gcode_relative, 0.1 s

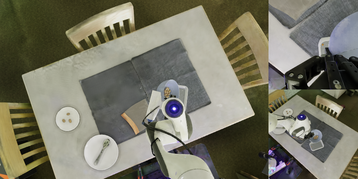R 449 -162 150, 4 -12 -99, 79 -61 10, 5. Camera 451 32 1294, 13 -5 -99, -38 -93 0

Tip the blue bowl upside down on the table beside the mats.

G91 G1 X0.0 Y0.0 Z0.0 A0.1 B0.0 C0.0 S0.0
